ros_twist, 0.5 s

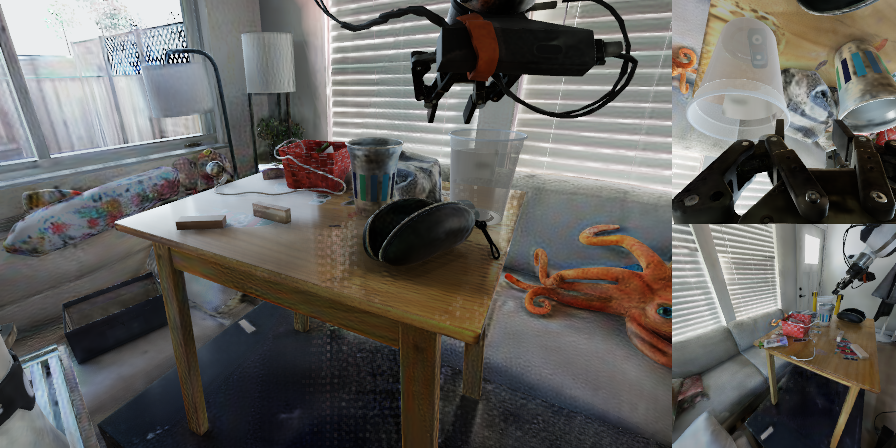R 591 -160 174, 43 46 -78, -70 71 3, 48. Camera 105 -446 230, 62 68 -38, 73 -68 -2

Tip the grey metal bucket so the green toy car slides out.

twist: {linear: {x: 0.004, y: -0.012, z: -0.001}, angular: {x: 0.03, y: -0.05, z: 0.03}}
gripper: {position: 0.048}
